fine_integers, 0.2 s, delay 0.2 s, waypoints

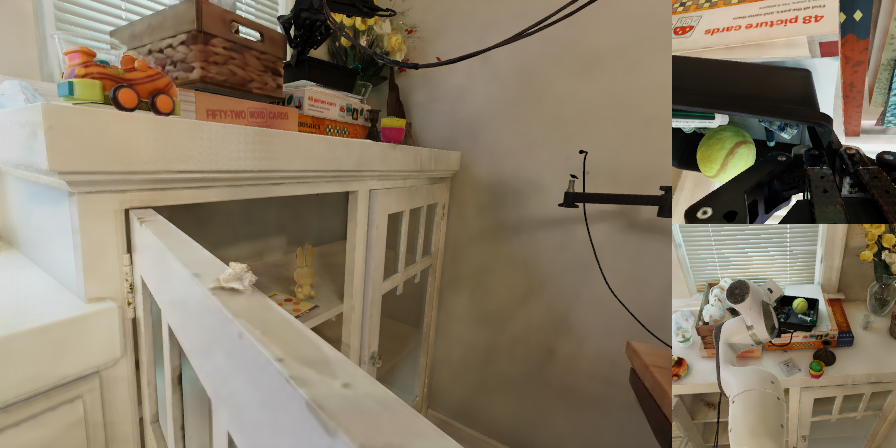R 824 -228 171, 53 -39 -75, 46 88 -14, 8. Camera 383 491 -33, 40 -89 -19, -91 -42 5
82450,-22830,17143,5219,23995,-3810,771

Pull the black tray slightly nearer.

82457,-22944,16934,5353,24012,-3865,3217
